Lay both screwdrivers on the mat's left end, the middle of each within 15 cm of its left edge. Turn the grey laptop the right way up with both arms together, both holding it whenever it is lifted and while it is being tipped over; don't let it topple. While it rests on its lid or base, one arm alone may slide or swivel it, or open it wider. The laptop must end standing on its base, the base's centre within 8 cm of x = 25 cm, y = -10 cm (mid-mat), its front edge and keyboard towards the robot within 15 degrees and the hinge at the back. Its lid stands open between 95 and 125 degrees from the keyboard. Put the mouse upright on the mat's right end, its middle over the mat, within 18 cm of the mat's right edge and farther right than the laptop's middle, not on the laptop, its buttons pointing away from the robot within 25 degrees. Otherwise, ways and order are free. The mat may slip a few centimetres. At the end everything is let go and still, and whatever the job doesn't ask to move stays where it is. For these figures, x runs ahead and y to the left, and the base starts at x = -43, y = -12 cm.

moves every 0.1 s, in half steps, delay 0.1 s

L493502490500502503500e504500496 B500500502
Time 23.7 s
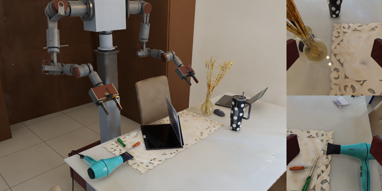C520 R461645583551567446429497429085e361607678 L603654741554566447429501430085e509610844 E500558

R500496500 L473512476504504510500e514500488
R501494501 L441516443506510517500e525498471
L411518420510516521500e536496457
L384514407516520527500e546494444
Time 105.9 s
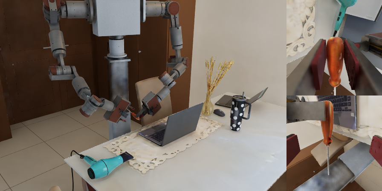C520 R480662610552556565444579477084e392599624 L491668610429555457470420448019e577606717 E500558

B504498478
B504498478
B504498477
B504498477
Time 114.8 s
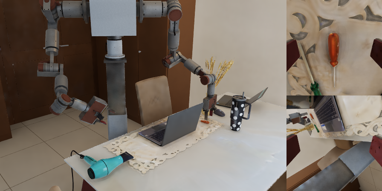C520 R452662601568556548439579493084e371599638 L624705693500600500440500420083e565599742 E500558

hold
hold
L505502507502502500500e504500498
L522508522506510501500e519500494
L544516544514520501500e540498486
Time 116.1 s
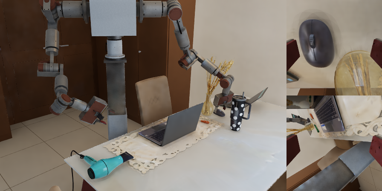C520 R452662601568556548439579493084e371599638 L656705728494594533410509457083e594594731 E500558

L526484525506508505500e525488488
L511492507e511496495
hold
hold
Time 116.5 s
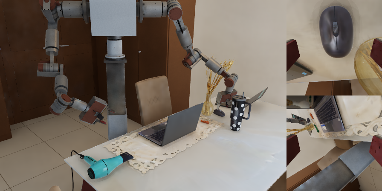C520 R452662601568556548439579493084e371599638 L661703733493593537408508462083e599592729 E500558

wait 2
L500512504
L499522510500500502500
L499524510
L499524510498498502500
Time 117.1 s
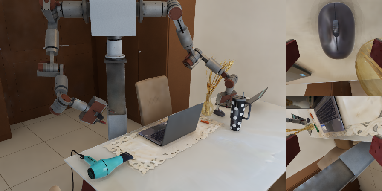C520 R452662601568556548439579493084e371599638 L661705735492593536408507462083e600592727 E500558

L497524510
L499518506
L500518504
L499524506
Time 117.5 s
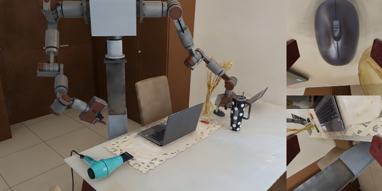C520 R452662601568556548439579493084e371599638 L660710737491593536408506461083e602592724 E500558

L497526506
L498526504
L498518502
L500512498
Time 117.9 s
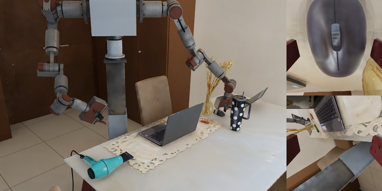C520 R452662601568556548439579493084e371599638 L659716739491593536408506461083e605591718 E500558

L500512502
L500506502500500502494
L500500498500500500494
L500500498500500500488
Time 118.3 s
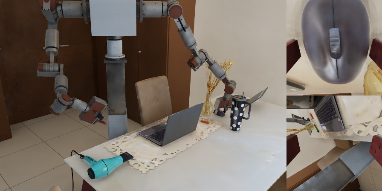C520 R452662601568556548439579493084e371599638 L660717738491593535408506461080e607591714 E500558

L502500500500500500488
L502498504500500500488
L500500500500500500488
L500500500500500500488
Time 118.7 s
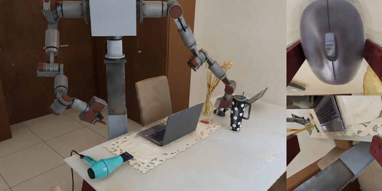C520 R452662601568556548439579493084e371599638 L660717738491593535408505461065e607591714 E500558

L500500498500500500494
L500500502500500500494
L502488496500500500494
L503476494500500500504
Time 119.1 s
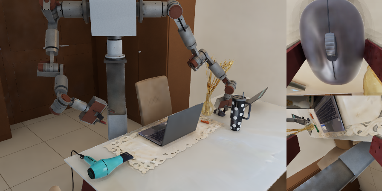C520 R452662601568556548439579493084e371599638 L660717737491593535408505461065e606591715 E500558

L502474498
L500474498
L502474496
L502474498
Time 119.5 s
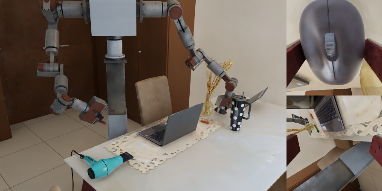C520 R452662601568556548439579494084e371599638 L661711736491593535408505462065e604591721 E500558

L502474496
L505474494
L502484498
L500494500
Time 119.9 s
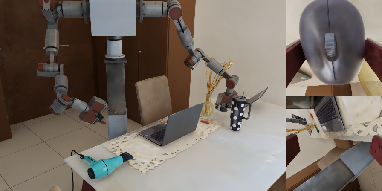C520 R452662601568556548439579494084e371599638 L662706734491593535408505462065e602591726 E500558

hold
hold
hold
L502496500502500498500e500500500
L507488495509504495500e499498508
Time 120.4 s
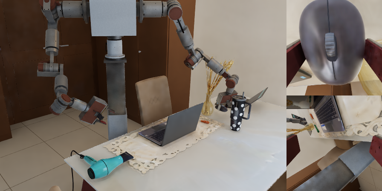C520 R452662601568556548439579494084e371599638 L662705734491593535408506462065e602591727 E500558

L509478487513508491500e498498516
L506470476515512487500e494496524
L495468463517514486500e491496529
L480468458518514484500e491496531
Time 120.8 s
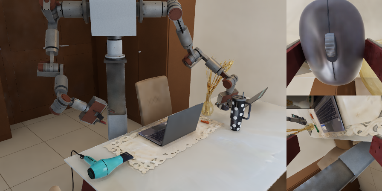C520 R452662601568556548439579494084e371599638 L663700730501590544407517468065e600591731 E500558

L465468448514516479500e488494537
L447470441508516479500e486494539
L435474444502514482500e486494537
L428476451499512486500e489492533
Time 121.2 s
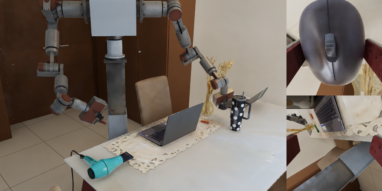C520 R452662601568556548439579494084e371599638 L654693718519584551408534479065e598589738 E500558

L429480461497508490500e490494525
L444484473497506492500e492496521
L465490483498504496500e495498512
L486496495e498498504
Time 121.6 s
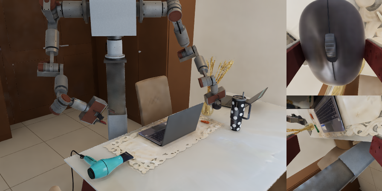C520 R452662601568556548439579494084e371599638 L641689710528583548410540483065e596588743 E500558

hold
hold
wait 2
L455520492497492506500e484512497
L331562464492474523500e444542479
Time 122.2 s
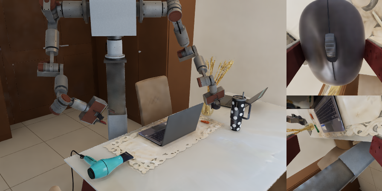C520 R452662601568556548439579494084e371599638 L638690710528583548410540482065e594590742 E500558

L188588418488458543500e396570454
L289552438491474529500e429546467
L257526414493474535500e418546454
L139504370495462552500e377560422
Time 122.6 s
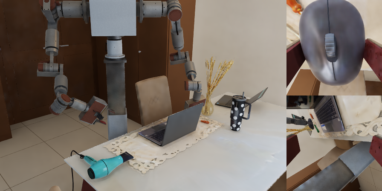C520 R452662601568556548439579494084e371599638 L588702697496589546410517459065e579599735 E500558

L261492411497480536500e417538446
L320470426499488526500e436522454
L329464434502488524500e438520456
L415480464499496514500e468508479
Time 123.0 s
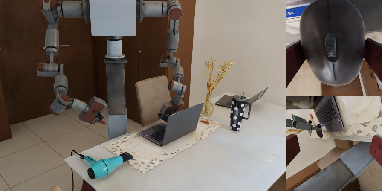C520 R451662601568556548439579494084e371599639 L536699677466584542417494445065e562607724 E500558

L487496493
hold
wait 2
L491504493e499502494
L461512468500496500500e493508467
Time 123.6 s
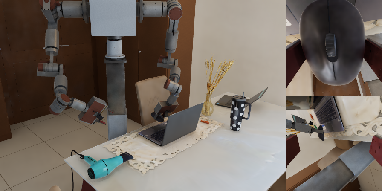C520 R451662601568556547439579494084e371599639 L528697674462583541418490444065e558609719 E500558

L426520435500494500500e486512434
L396524408502494500500e477514403
L379522391500492498500e471510379
L376518380499492494500e468502367
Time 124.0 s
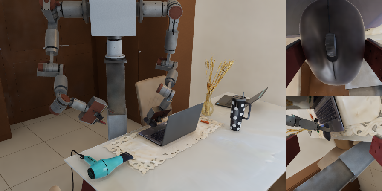C520 R451662601568556548439579494084e371599638 L512702660461583540421493439065e555610704 E500558

L383512379499494488500e465490356
L400510382495494484500e465478356
L418504382492492481500e464468366
L446500393492492479500e467462378
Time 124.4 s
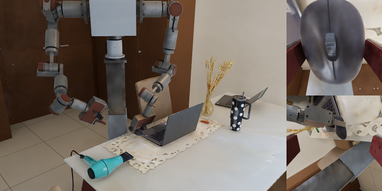C520 R451662601568556548439579494084e371599638 L488705635468587537425500434065e548608676 E500558

L467496405490494481500e471462401
L485496422491494485500e479466426
L492496453495496491500e488478457
L498500482e495492486
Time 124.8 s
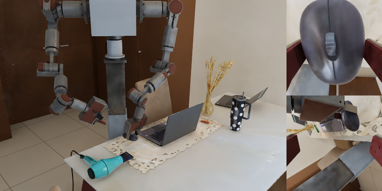C520 R451662601568556548439579494084e371599639 L482705618477592530429505430065e542601657 E500558

L498500496
hold
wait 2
L500512498
L500524498
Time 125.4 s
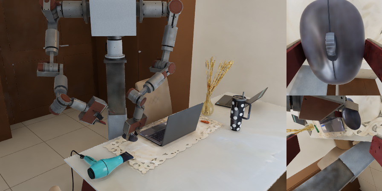C520 R451662601568556548439579494084e371599639 L481706617478593530429506430065e541600655 E500558

L502526500
L498524500
L498526498e492486475
L500528498e491482471
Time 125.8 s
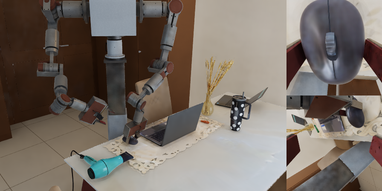C520 R451662601568556548439579494084e371599639 L481711617478593530429506430065e538598652 E500558

L502524498
L500516500
L498510500
L498506500500500500520
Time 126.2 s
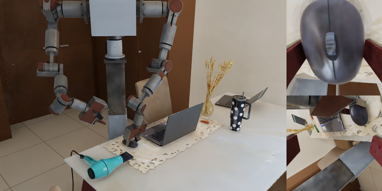C520 R451662601568556548439579494084e371599638 L482716616478593530429506430065e535595648 E500558

L498500498500500500520
L500500500500500500508
hold
hold
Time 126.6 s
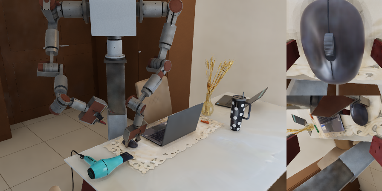C520 R451662601568556548439579494084e371599638 L481716616478593530429506430084e535594647 E500558

hold
L502488498
L502476498
L500472498
L504484502e528506505
L504482498e526504500
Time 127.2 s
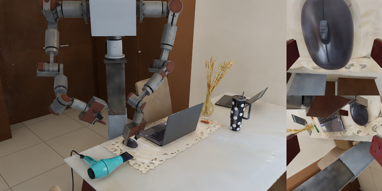C520 R451662601568556548439579494084e371599639 L480711615477593530429505430084e539596649 E500558

L505476494
L502474496
L504474498
L504474498
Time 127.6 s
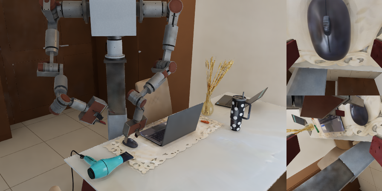C520 R451662601568556548439579494084e371599639 L481706614477593530429505429084e543597650 E500558

L504474496
L504474496
L502484498
hold
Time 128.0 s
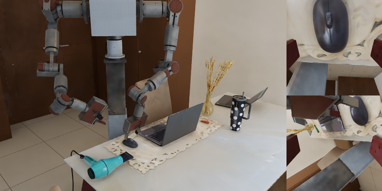C520 R451662601568556548439579494084e371599639 L481700614477593530429505430084e546598651 E500558

hold
hold
hold
hold
